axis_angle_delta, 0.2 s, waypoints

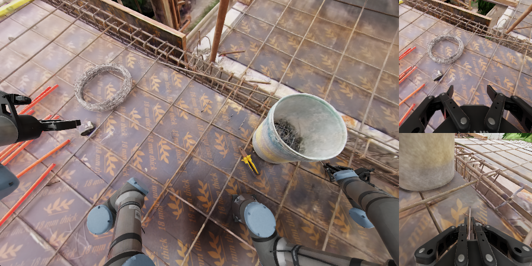R 224 -846 37, 65 17 -74, 38 -92 12, 15. L 376 397 426, 48 -1 -88, -3 -100 0, 87. Camera 178 -109 886, 30 2 -95, -1 -100 -3

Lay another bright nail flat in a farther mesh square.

right position: 0.5 0.1 -0.3; rotation: -0.39 0.25 -0.89 4.0; gripper: 1.5
left gripper: 8.8
